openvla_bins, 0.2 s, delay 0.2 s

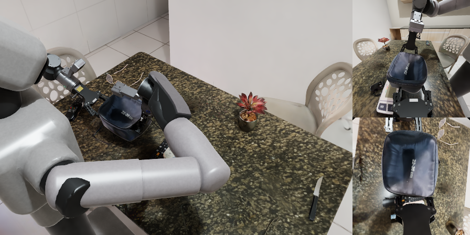R -116 19 1094, -16 39 91, 55 -73 41, 70. L -292 -35 1154, 77 64 8, -47 64 -60, 70. Camera 927, 0 -70 -72

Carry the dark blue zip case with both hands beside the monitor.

97 129 132 127 128 126 254 97 130 130 129 123 129 255
